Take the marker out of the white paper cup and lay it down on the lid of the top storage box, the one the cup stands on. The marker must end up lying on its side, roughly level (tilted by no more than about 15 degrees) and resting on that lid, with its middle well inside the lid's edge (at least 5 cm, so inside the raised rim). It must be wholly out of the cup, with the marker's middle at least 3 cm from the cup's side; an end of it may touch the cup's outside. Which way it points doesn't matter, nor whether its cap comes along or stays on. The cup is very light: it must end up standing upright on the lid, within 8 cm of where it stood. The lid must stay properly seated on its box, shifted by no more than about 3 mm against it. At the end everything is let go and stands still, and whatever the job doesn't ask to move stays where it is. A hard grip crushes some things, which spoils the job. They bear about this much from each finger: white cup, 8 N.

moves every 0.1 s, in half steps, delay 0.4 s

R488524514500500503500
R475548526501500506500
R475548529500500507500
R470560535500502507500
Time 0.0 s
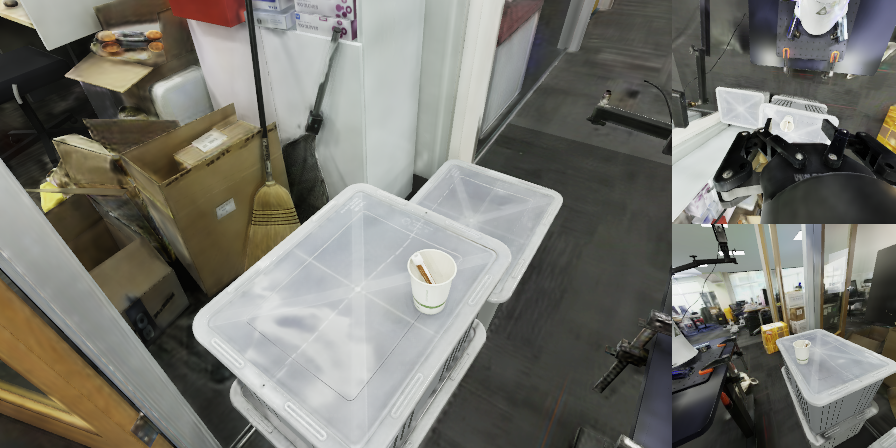C544 R573552333509598516448518416089e666478255

R467566543501502508500
R463574550502504511500
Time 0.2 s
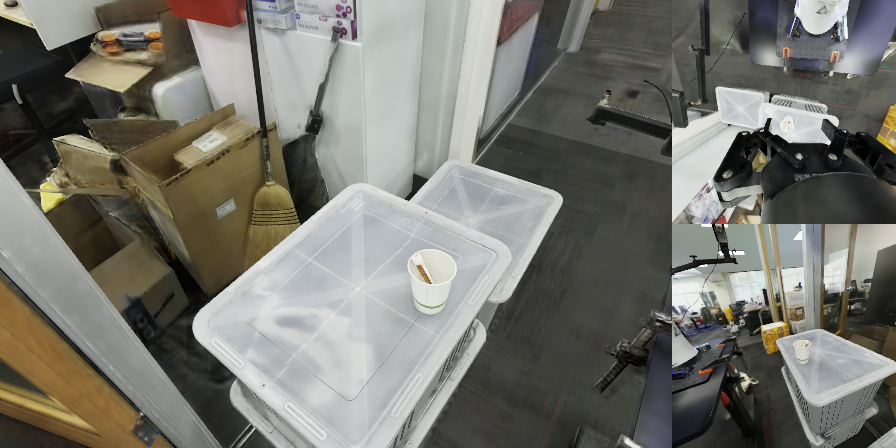C544 R572554334508598516448518416089e666478256

R473558542503504507500
R474560545503504507487
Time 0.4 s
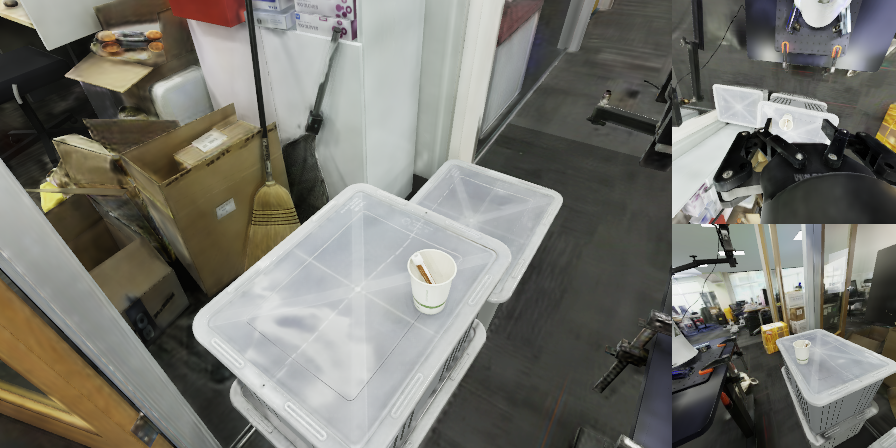C544 R570558336507599516448517416089e664477257

R470562547503504507487
R465570554503504509490
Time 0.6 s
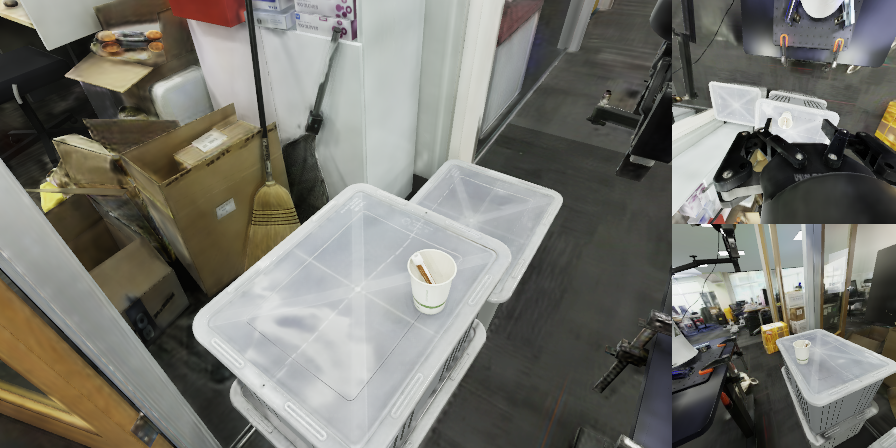C544 R567563338503599516448515416089e661475260

R475556543503504507500
R474560545503502507490
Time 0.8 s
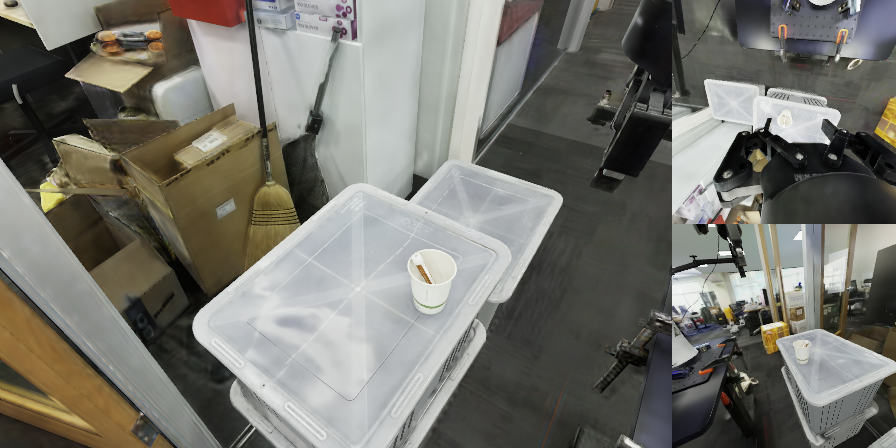C544 R565568340502599515447514416087e658473262

R471564548504502508489
R466572552504502508491
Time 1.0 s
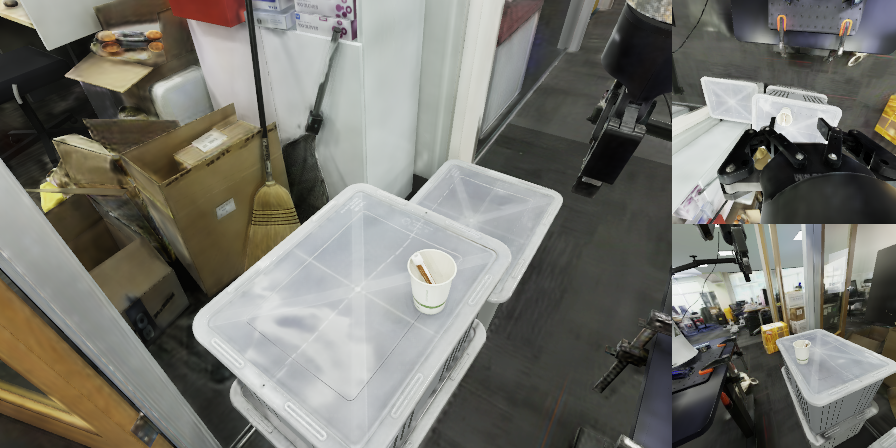C544 R562572343499599515447513416076e654471265

R477558543504502505500
R475562543504502505490
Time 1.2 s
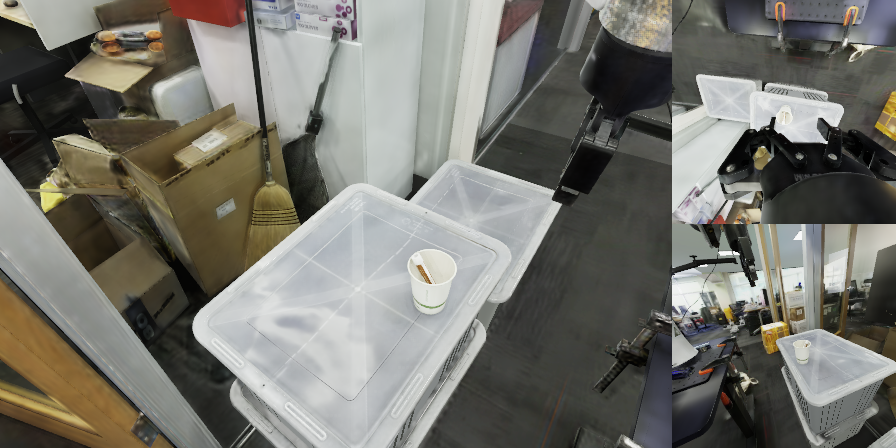C544 R560577345498599515446511417075e651470268

R471566548504502508490
R465572554503502509491
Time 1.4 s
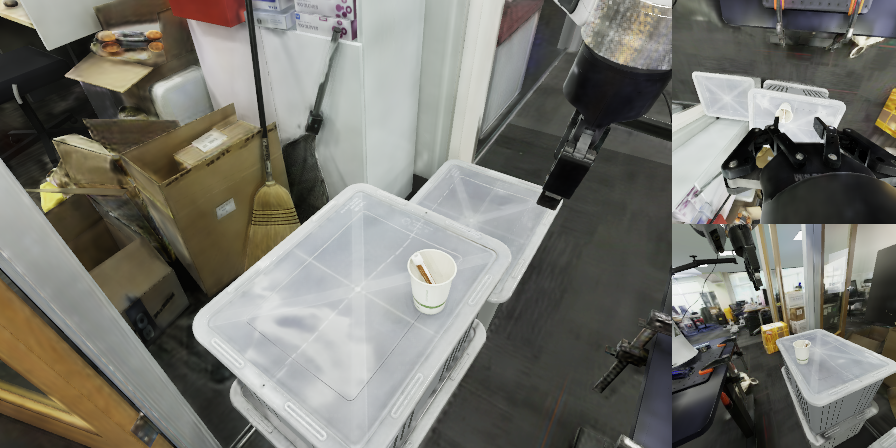C544 R557582348495599516445510417065e646468271

R475558546503502507500
R474564545503502507489
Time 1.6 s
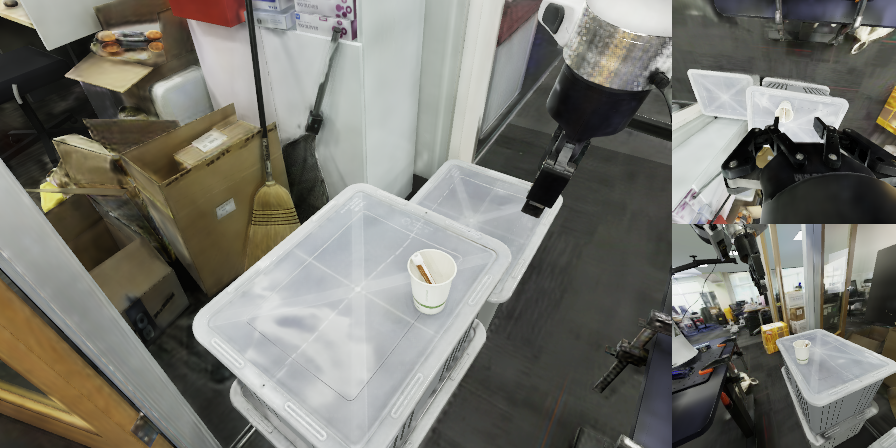C544 R556586350494599516445510417064e642467275

R466564549503500507489
R459572555503500509490
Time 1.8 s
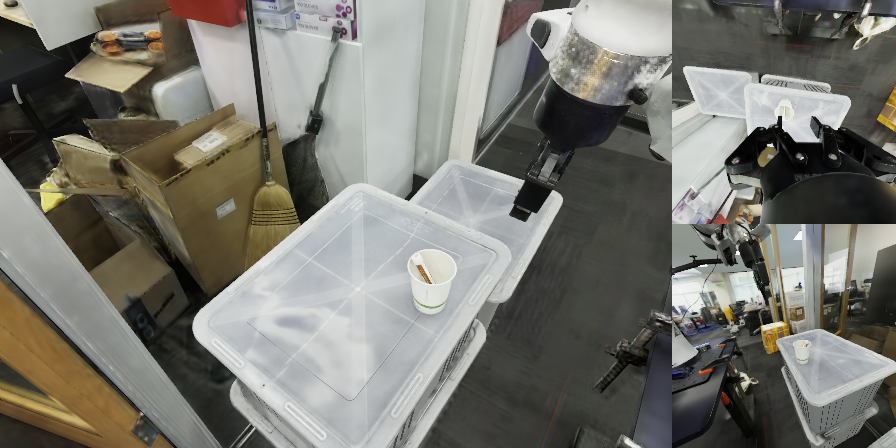C544 R553591353491598516444509417055e637467279

R468556546503500507500
R465564546501500506490
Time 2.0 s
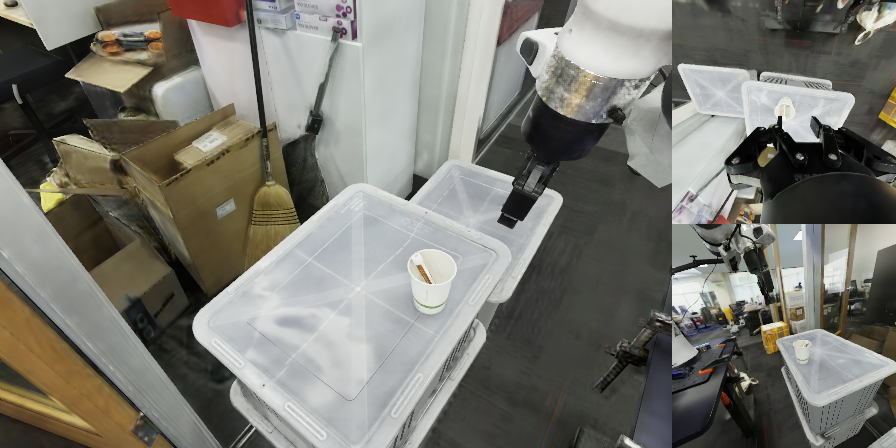C544 R552596355489598517444508418054e633466283

R461568549501500508490
R456574552502500511492
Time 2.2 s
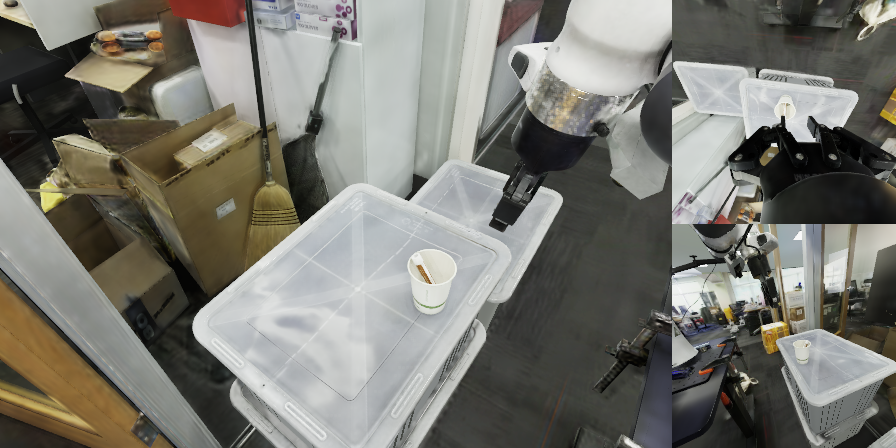C544 R549600357487598518443507418044e628467287

R466560545501500508500
R466566545501500508500
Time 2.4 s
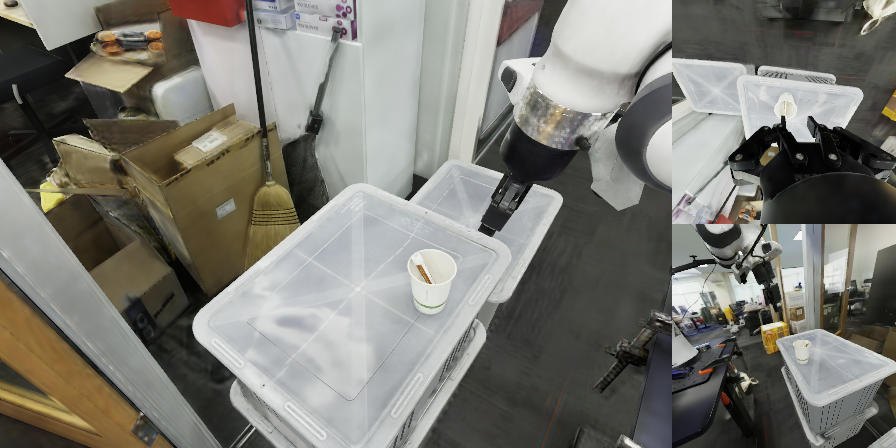C544 R548605359486597518443507418042e622468291

R462570544501498508500
R459574545502498511500
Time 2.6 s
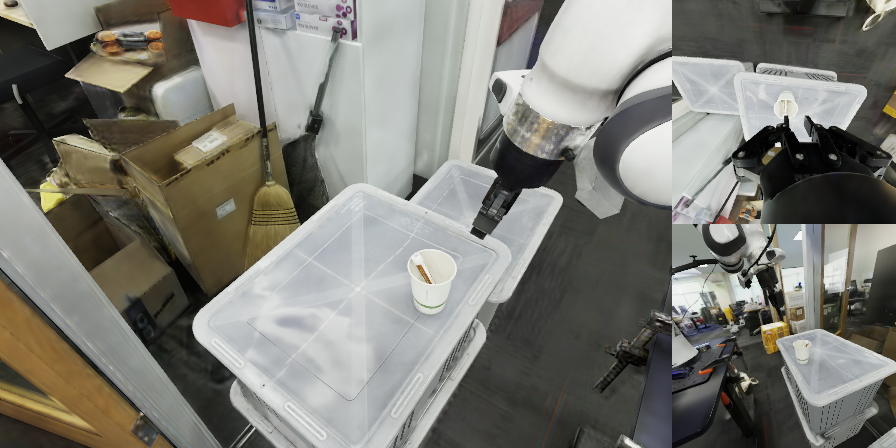C544 R545610362483597518442505419034e617469295

R465564539501498508500
R468560536501498508500
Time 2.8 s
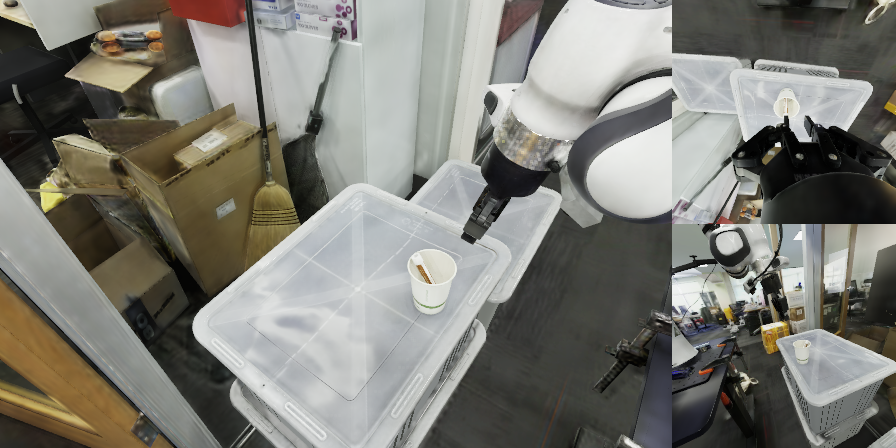C544 R544615364482597518442504419034e612471300

R470552533503500507500
R472542529503500507500
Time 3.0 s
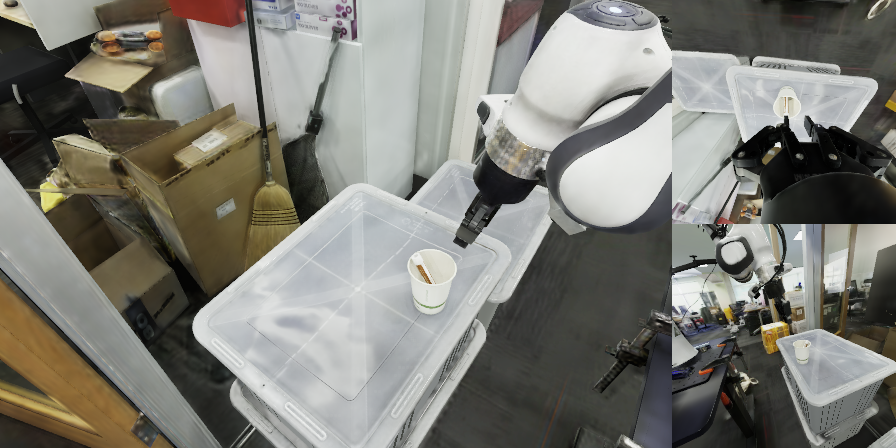C544 R541620366480596518442503419034e607474304

R476536524503500507500
R478530521503498507500
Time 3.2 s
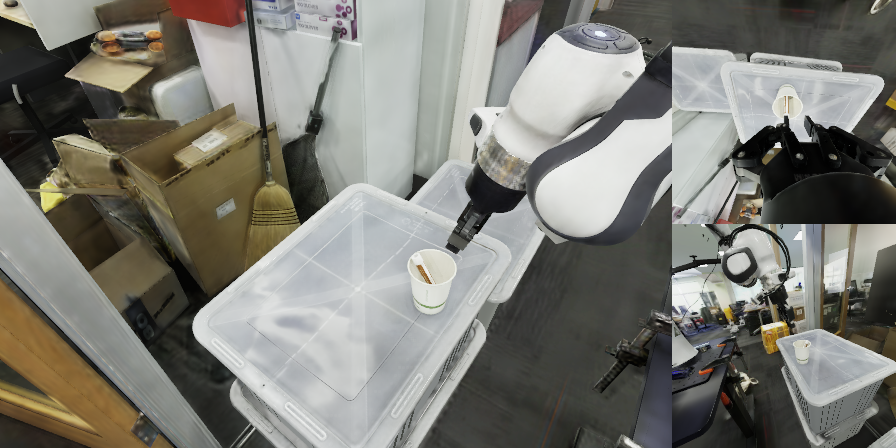C544 R540625368479596518442502419034e603477309

R481524521501498506500
R483520520
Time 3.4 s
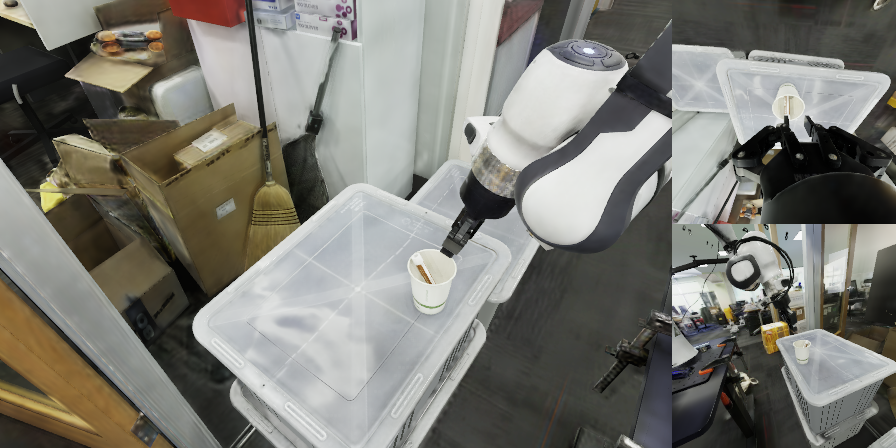C544 R538628369478596519441502419034e601479312

R483516520501500506500
R485516519503500507500
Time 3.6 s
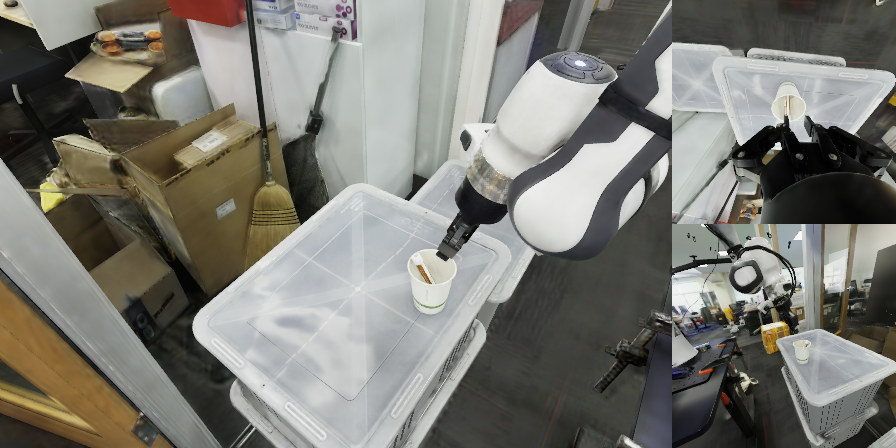C544 R537631370477595519441502419034e599481315

R486516517503498507500
R487512515
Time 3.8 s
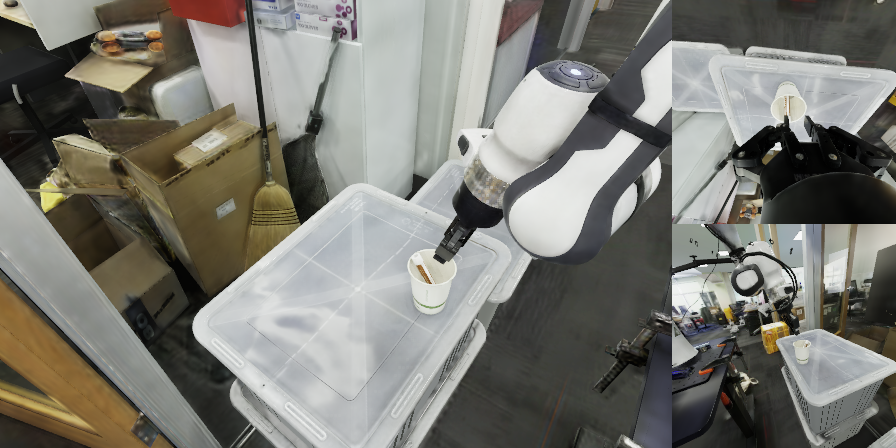C544 R537633370476595518441501419034e598483317

R490506515
R491500513
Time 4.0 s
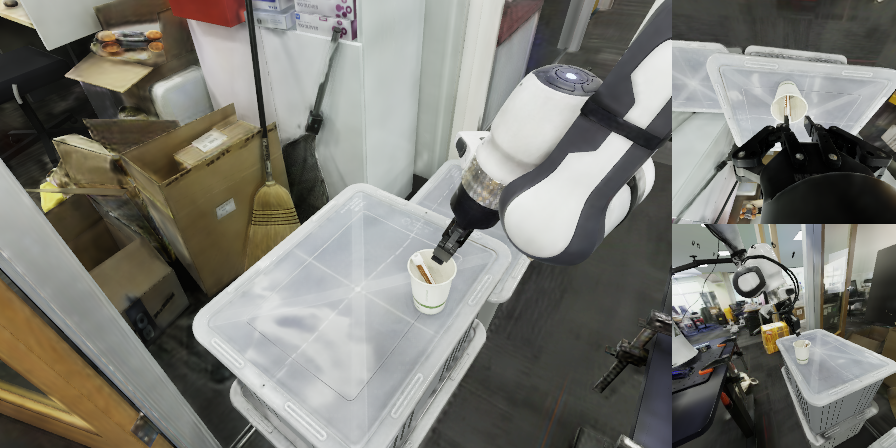C544 R536634371475595518441500419034e598484318

R492496511
R492496511
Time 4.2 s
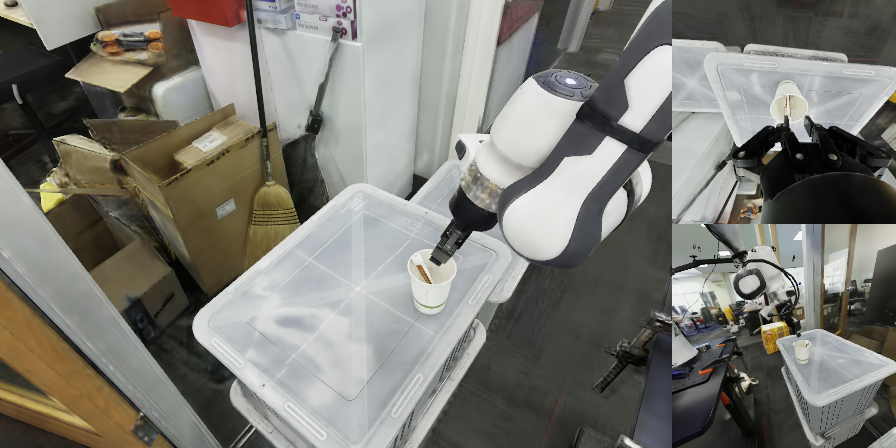C544 R536636371475595518441500419034e598485320

R493496510
R494498508
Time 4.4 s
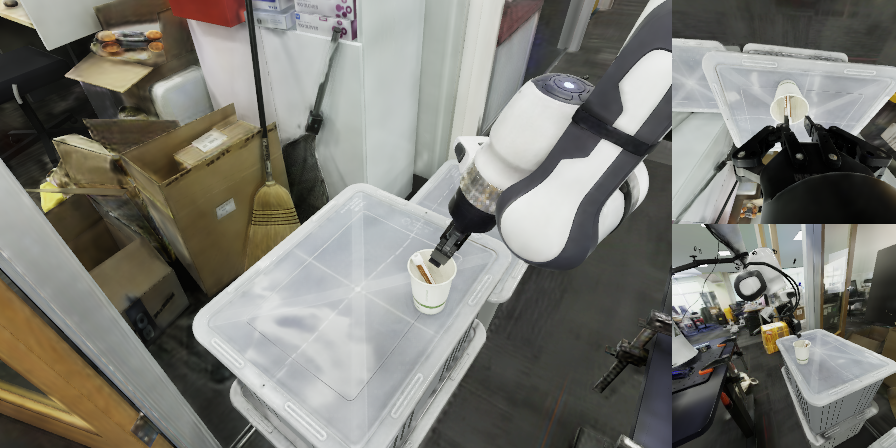C544 R535636372474595518441500419034e597486320

R497500505
hold
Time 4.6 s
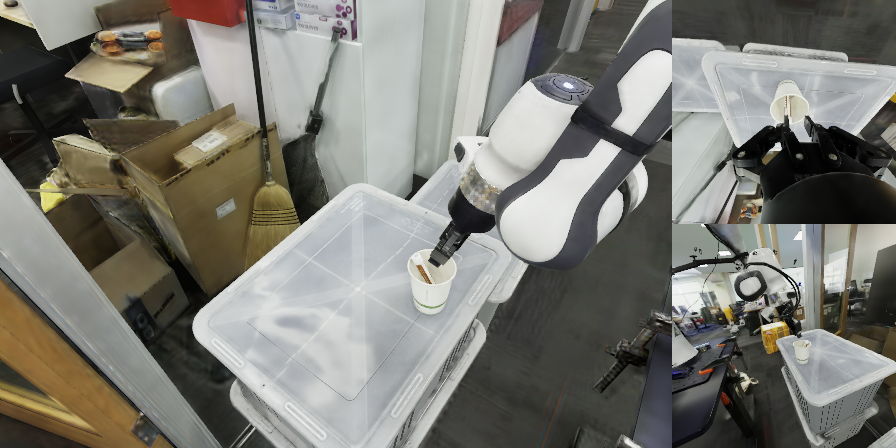C544 R535636372474595519441500419034e597486321

hold
hold
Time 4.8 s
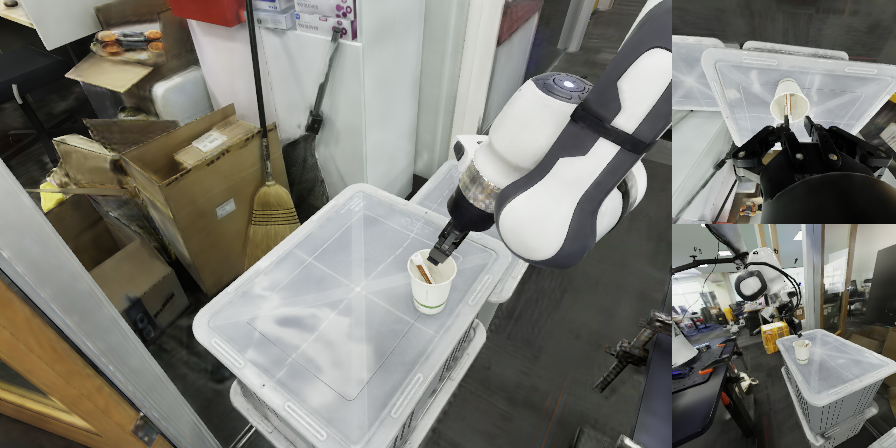C544 R535635373473595519442500419034e598486321

hold
hold
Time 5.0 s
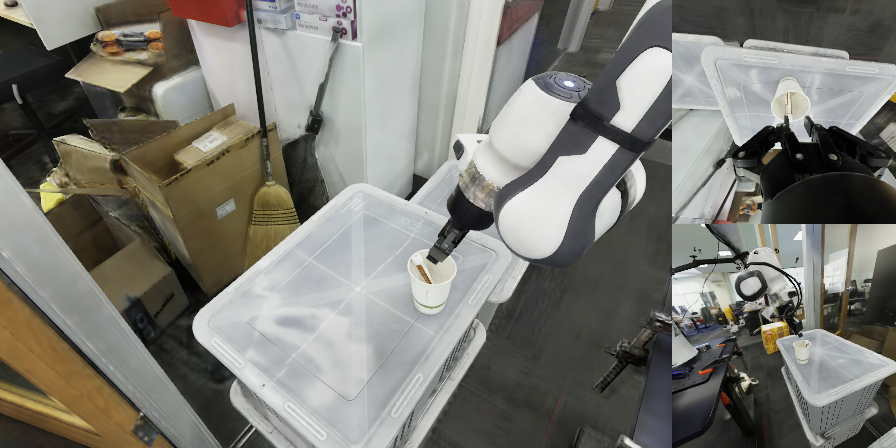C544 R535636373473594519442500418034e598486321

hold
R499514509501502498500
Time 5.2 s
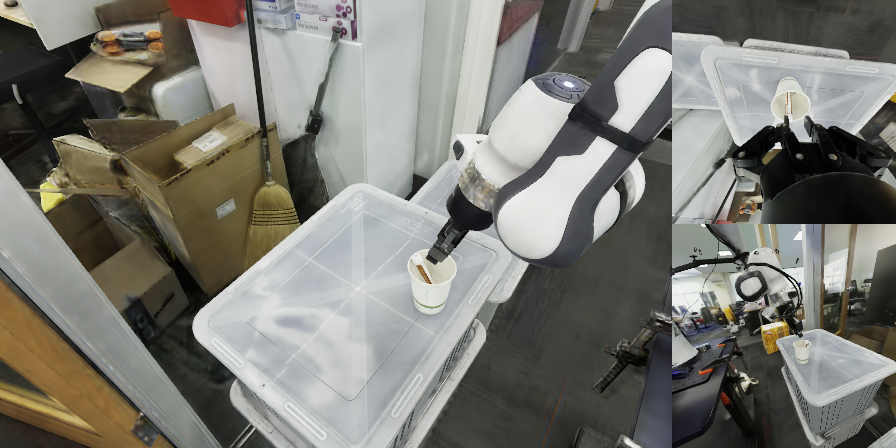C544 R534636373473594519442500418034e598486321

R497528515501504498500
R491546520501506498500
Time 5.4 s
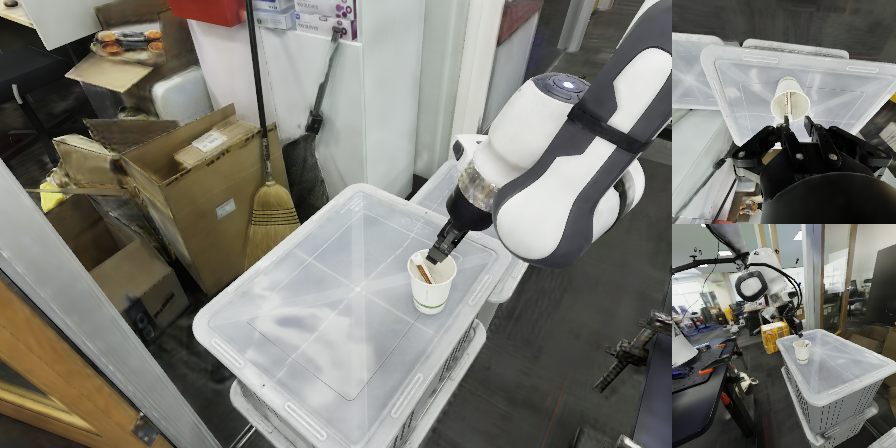C544 R534636373473594519442500419034e597487322

R488560521501506498500
R490552518
R489550516
R489544516
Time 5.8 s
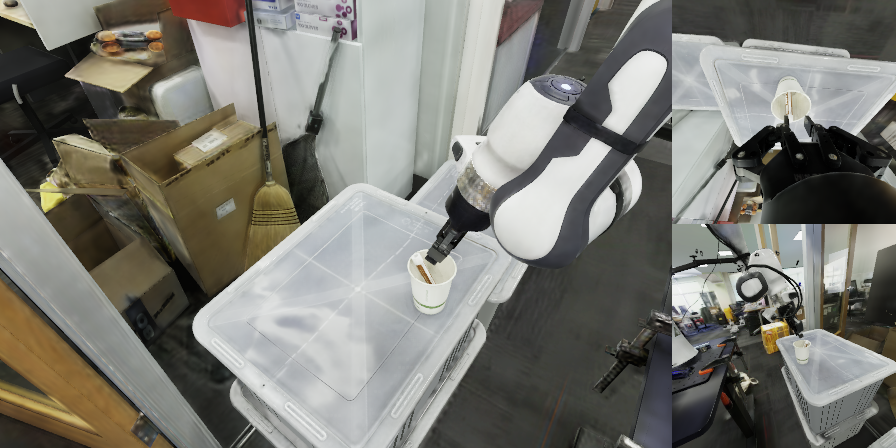C544 R534638374473594519441500419034e596488323

R490536515
R491532513
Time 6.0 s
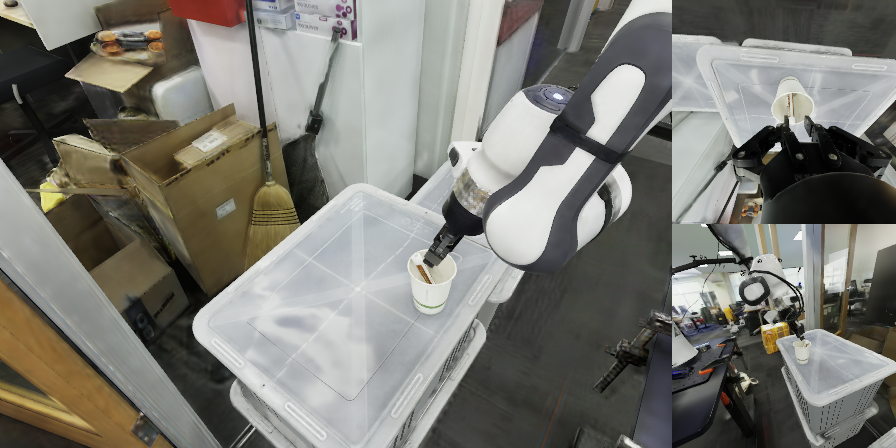C544 R533642375474594519440500420034e594491325

R492528511
R493524510
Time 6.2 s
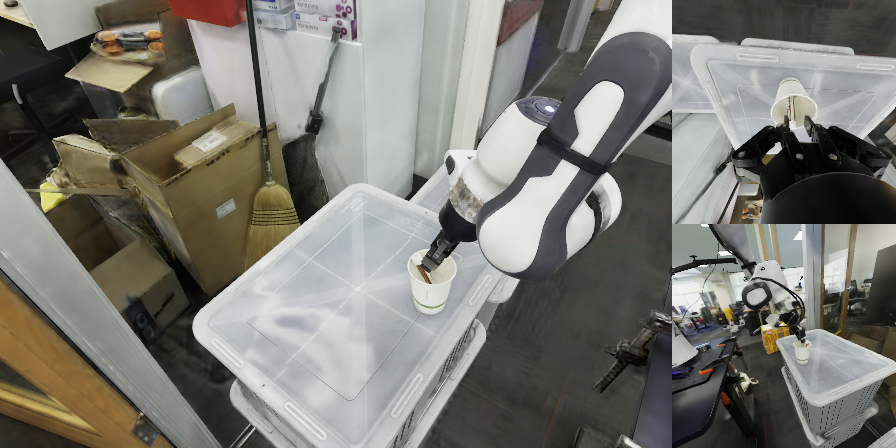C544 R533645375474594519440500420034e592494327

R495520511
R496518509
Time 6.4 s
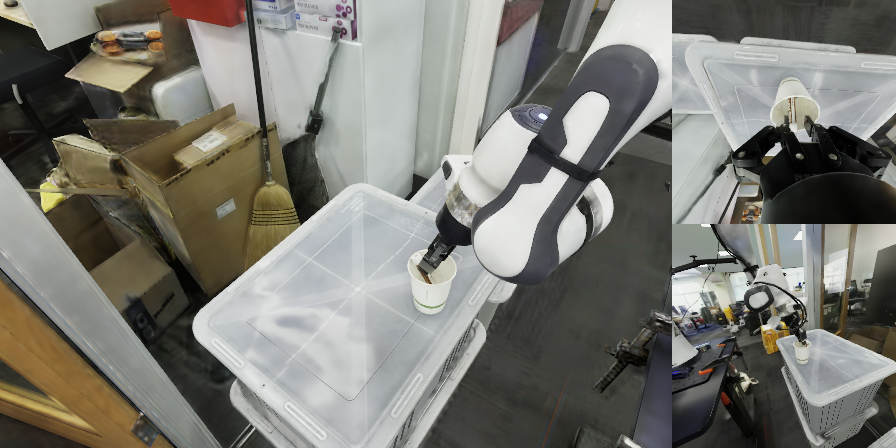C544 R532648376474594519440499420034e591496328

R496518509
R496518509
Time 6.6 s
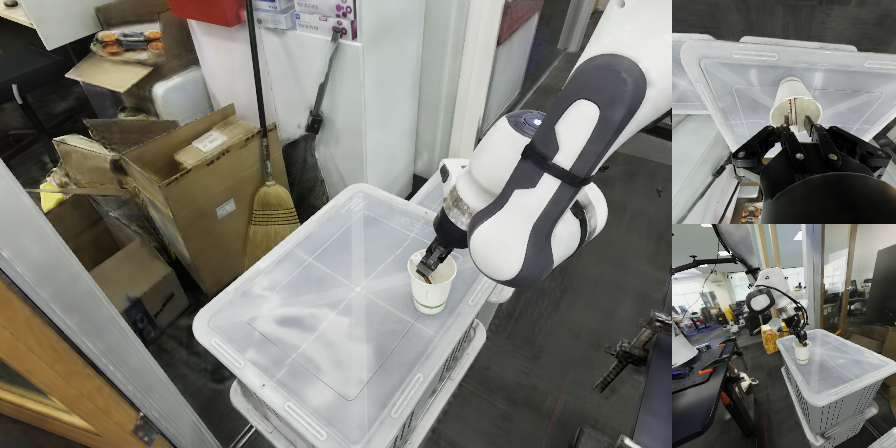C544 R531650376474594519440499420034e590498329

R497514508
R500510507
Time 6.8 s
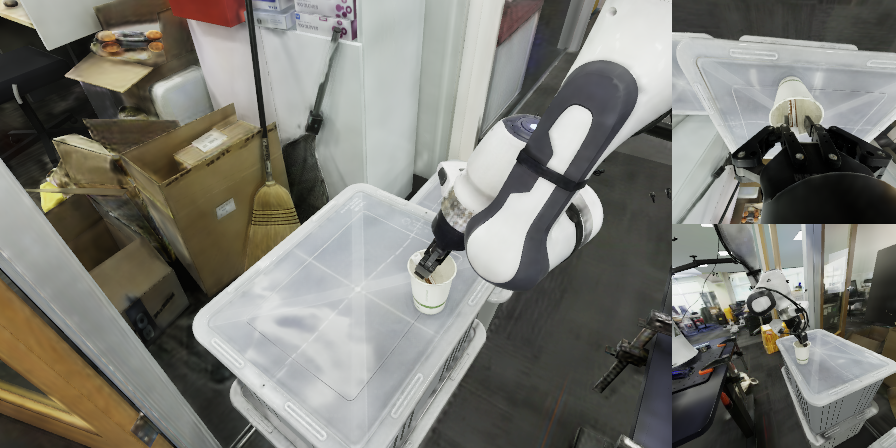C544 R531651377473594519440499420034e589499330

R501504506
R501502506
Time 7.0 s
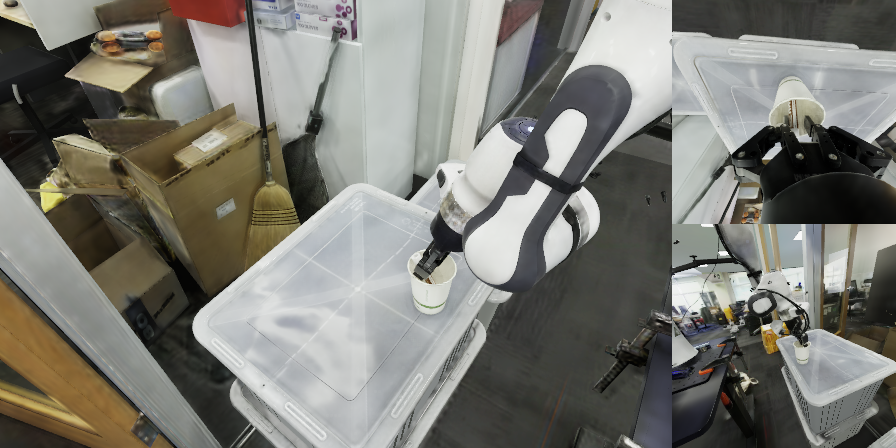C544 R530652377473594519439499420034e589500330

R501500506
R502500504
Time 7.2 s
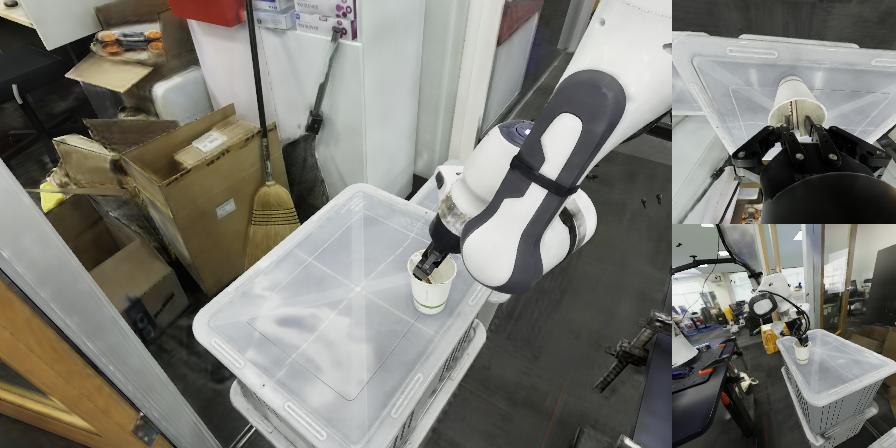C544 R530653377473594519439499420034e588501331

hold
hold
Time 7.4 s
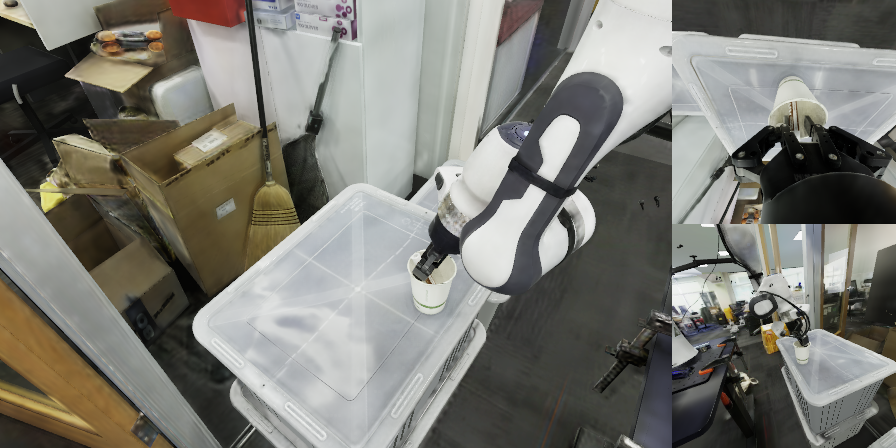C544 R530653377473594519439499420034e588501331

hold
hold
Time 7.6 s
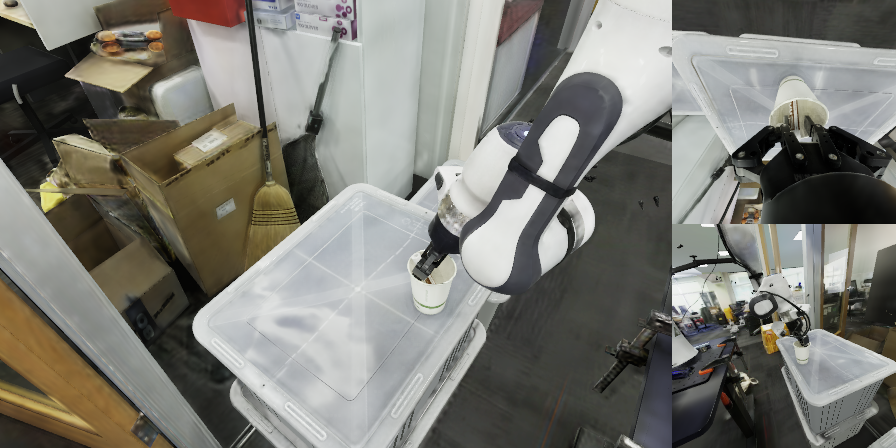C544 R530653378474594520440500420034e588501331

hold
hold
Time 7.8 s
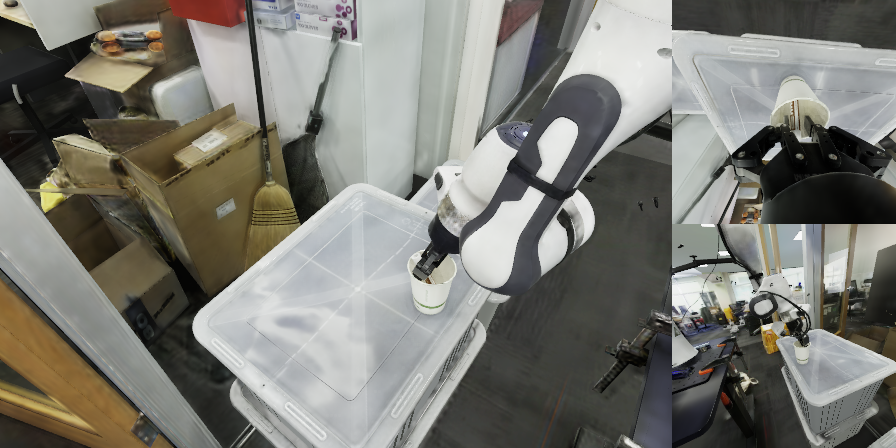C544 R530653378474594520440501420034e587501330

hold
R500498500500500500466
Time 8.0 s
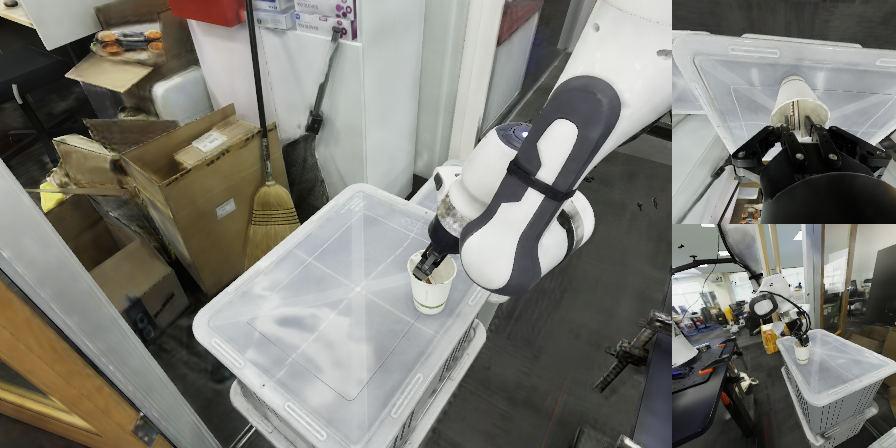C544 R530653378474594520440501420034e587501330

R500498500500500500466
R500500500500498500469
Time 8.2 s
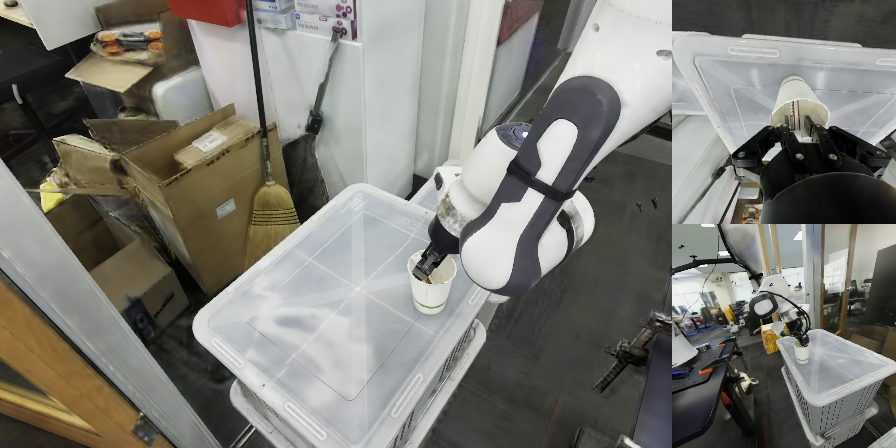C544 R530653378474595520439501421034e587501330

R500500500500498500479
R500500500500498500483
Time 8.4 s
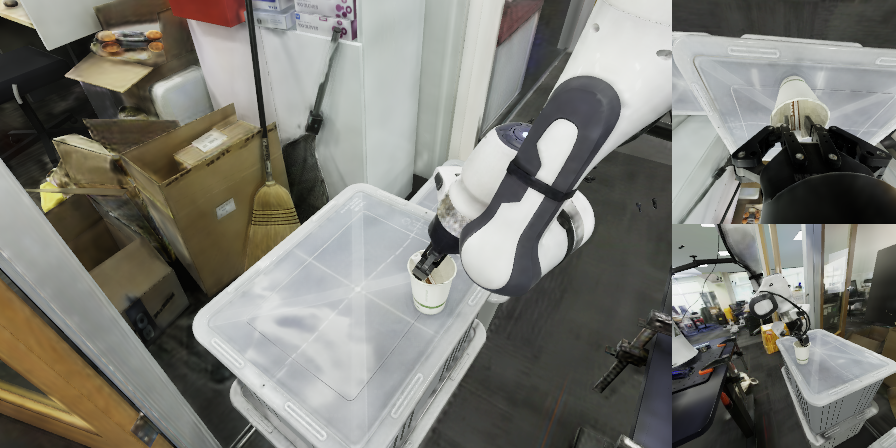C544 R530653378474594520439501421031e587501330

R500500500500500500483
R500500500500500500483
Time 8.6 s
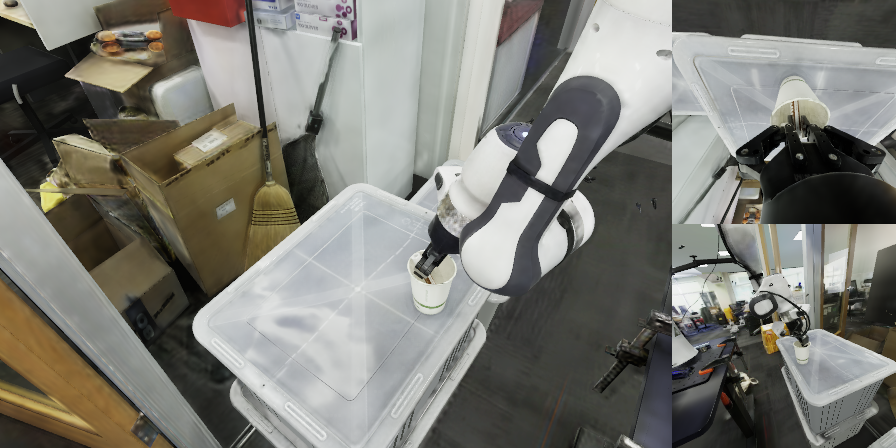C544 R530653378474594520439501421017e587501330

hold
hold
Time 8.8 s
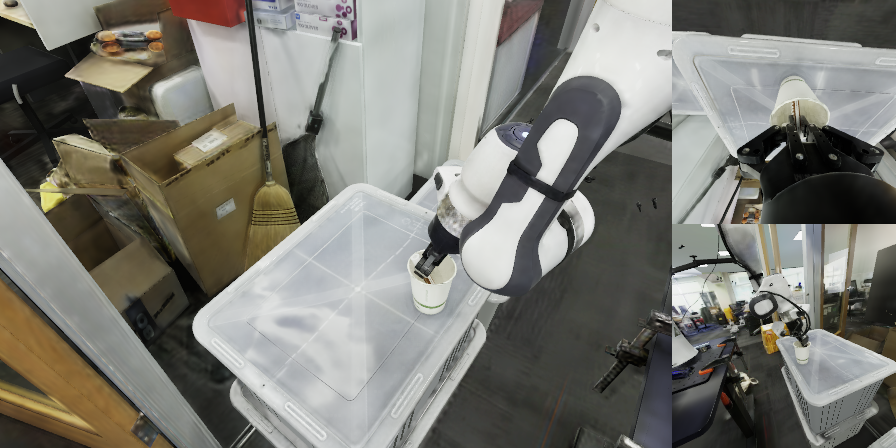C544 R530653378474594520439501420017e587501330

hold
hold
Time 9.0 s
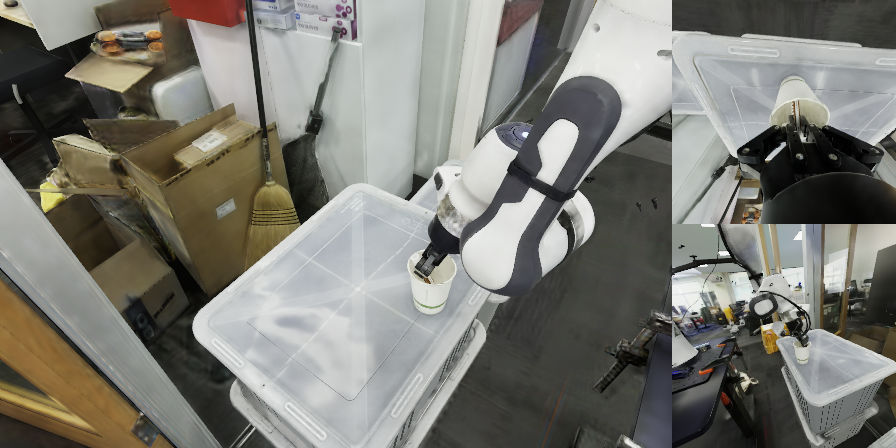C544 R530653378474594520439501420017e587501330

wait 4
R498474503
R495450504
R488408506498502499490
R487372505494502498490
R485358494483512493490
R485356487475520487490
R484382477467528484490
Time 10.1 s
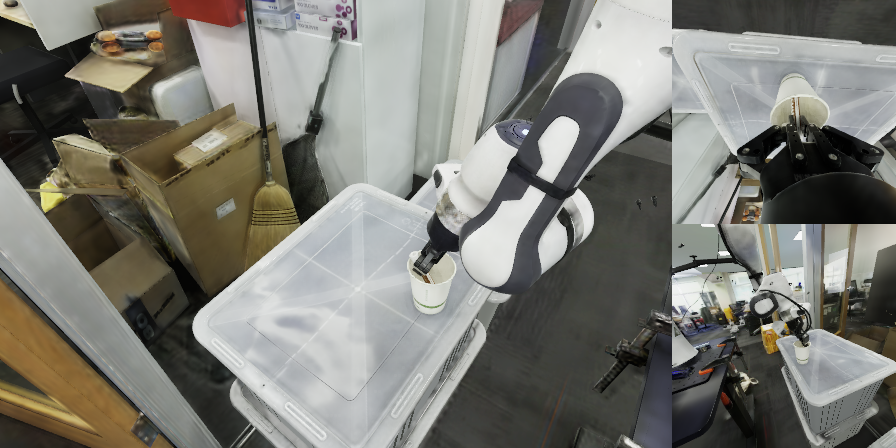C544 R529650380473594522439501421017e588499329

R479410471464534485490
R474446465461536485490
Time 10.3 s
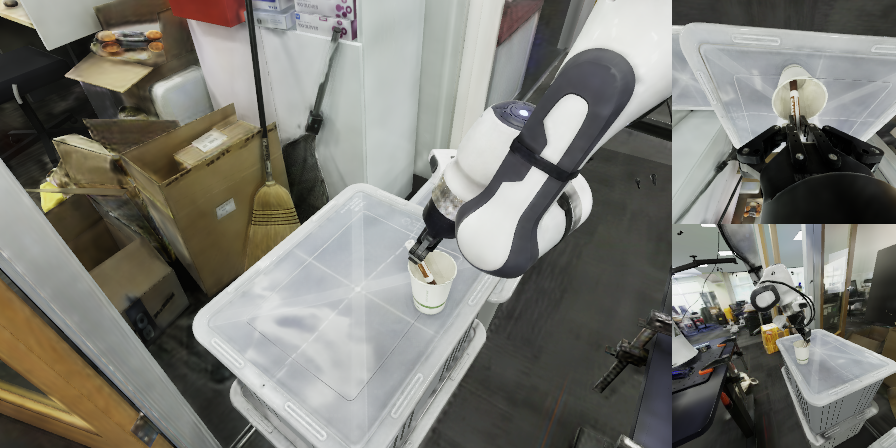C544 R526641381474594520438500422017e591493325

R470474462460536484490
R464498460459536486490
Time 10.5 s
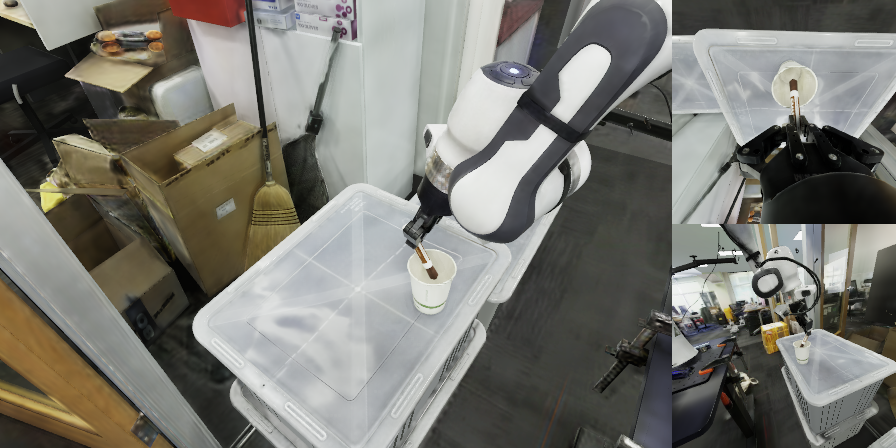C544 R525632381479597515433497426017e593488319

R457512460459538486490
R450530460459538486490
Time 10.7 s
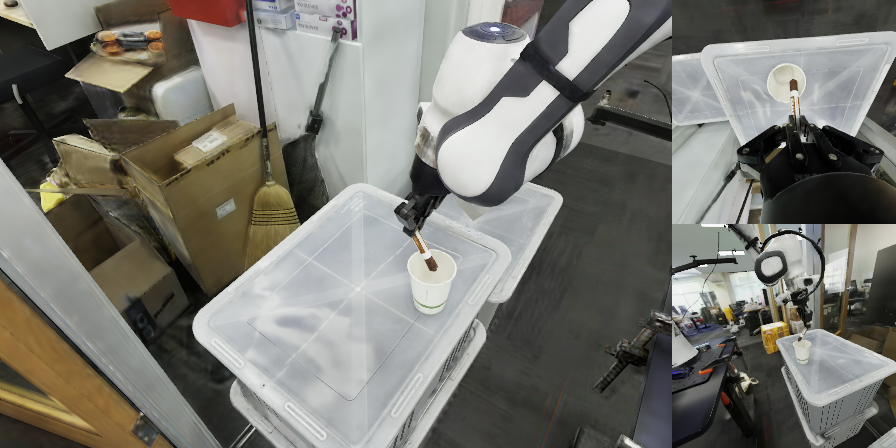C544 R524626379484598509427494432017e594485316

R444544458459538486490
R437558454458536487490
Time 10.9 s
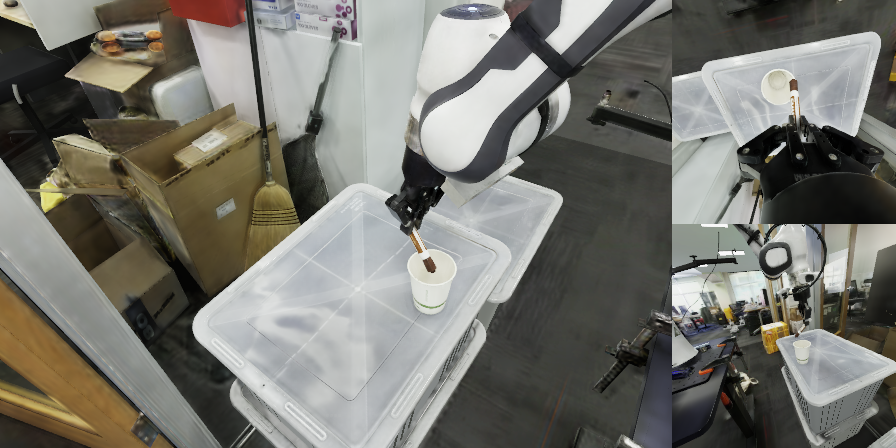C544 R522624377489599501420491440017e594485315

R434568451458536487490
R431576449458536487490
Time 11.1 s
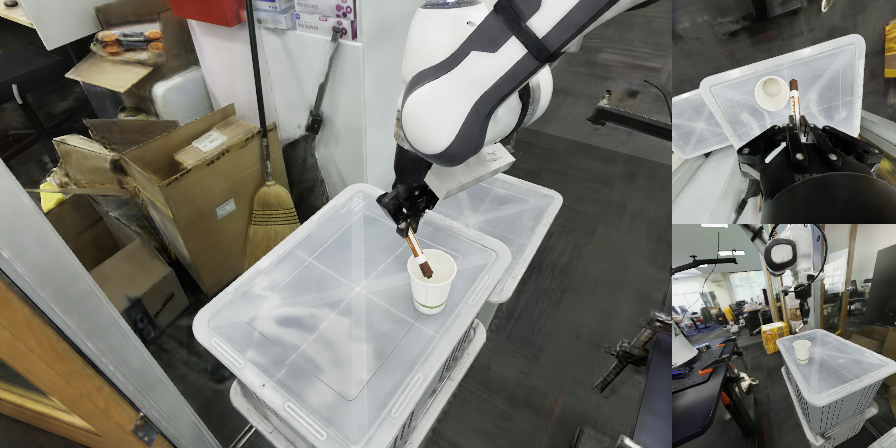C544 R520625374492599493415489449017e592486316

R427580447458536487490
R439558458466526493490
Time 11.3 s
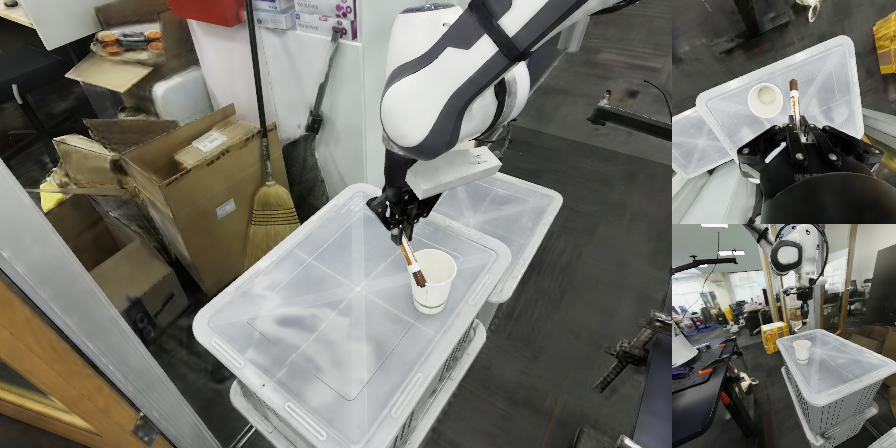C544 R518628372495599485410489458017e589490318

R439558458466526493490
R439560455463530494490
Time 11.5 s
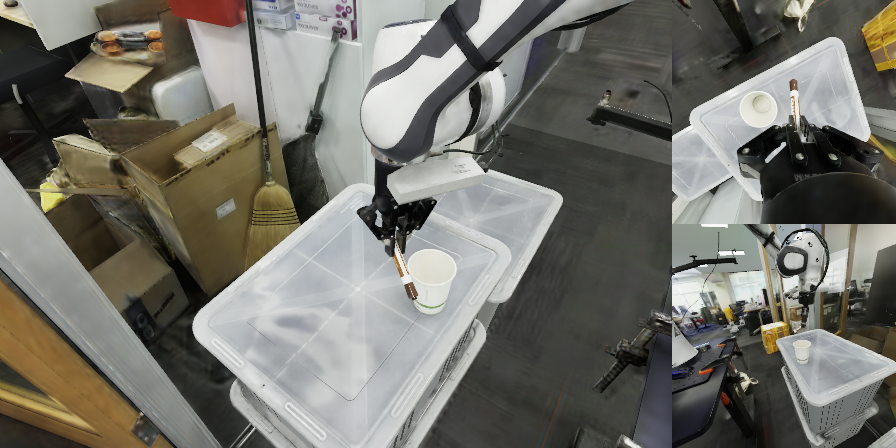C544 R515633369497597476406490468017e585495321

R445544459468524497490
R443554460466526496490
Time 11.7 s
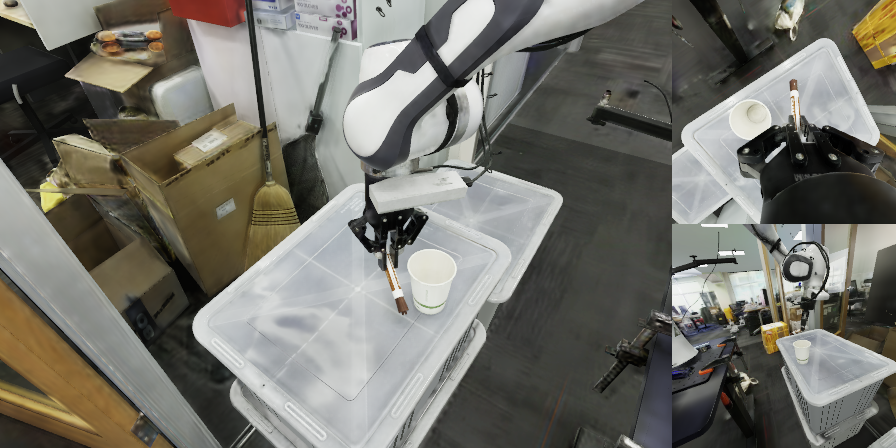C544 R512639366499595469403491476017e581501324

R442560457462530495490
R447546463468526497490
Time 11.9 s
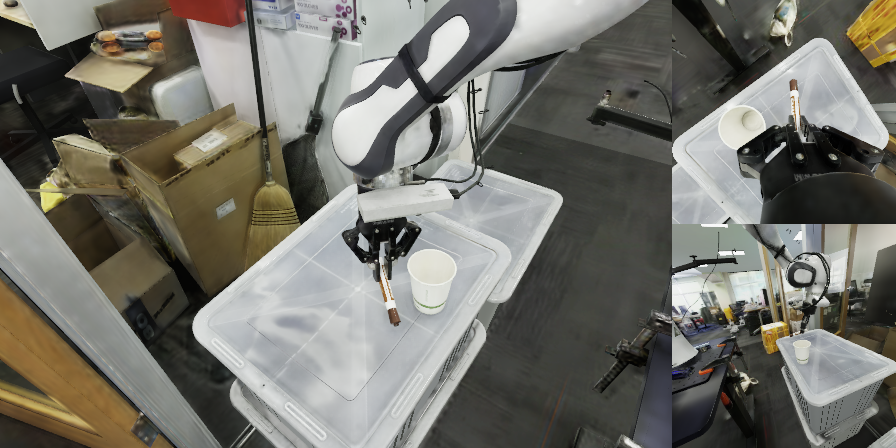C544 R509644364499593464402493483017e579506326

R445554464465526498490
R445558464463528496490
